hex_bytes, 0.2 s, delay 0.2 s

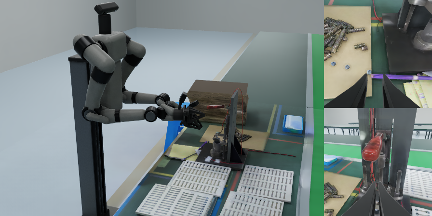R 190 647 1676, 100 -2 -8, -8 -1 -100, 4. L 196 778 1843, 79 50 -35, -41 0 -91, 19. Base. Camera 868, 0 34 94, 100 0 0

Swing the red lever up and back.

8507D48368077BA7F3F297CC7D28478296C57DCC7B800800800
